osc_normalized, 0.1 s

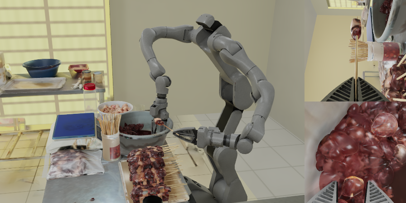R 360 85 53, 14 11 -98, 63 -78 0, 45. L 384 404 225, 77 -64 -1, -1 1 -100, 2. Camera 968 1692 905, -32 -88 -34, -94 34 0

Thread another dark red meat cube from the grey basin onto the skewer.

[0.003, 0.002, -0.009, 0.000, 0.000, 0.000, 0.23, 0.000, 0.000, 0.000, 0.000, 0.000, 0.000, 1.00]
